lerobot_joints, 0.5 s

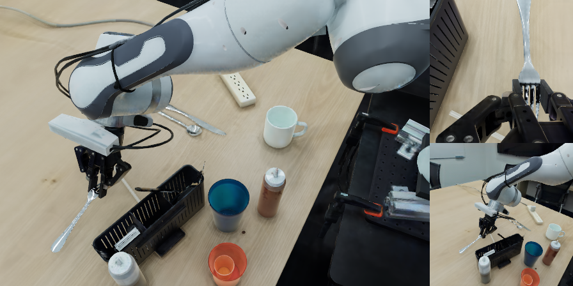R joints 31 64 -19 -73 67 129 69, 703 333 74, 3 56 -83, 100 -6 -1, 25. Camera 302 597 782, 24 -55 -80, -92 -40 0
{"j1.pos": 31.2, "j2.pos": 63.6, "j3.pos": -18.7, "j4.pos": -72.6, "j5.pos": 67.3, "j6.pos": 129.2, "j7.pos": 69.2, "grip.pos": 28}

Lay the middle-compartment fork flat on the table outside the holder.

{"j1.pos": 29.2, "j2.pos": 71.4, "j3.pos": -17.3, "j4.pos": -64.5, "j5.pos": 68.3, "j6.pos": 129.8, "j7.pos": 68.6, "grip.pos": 0}
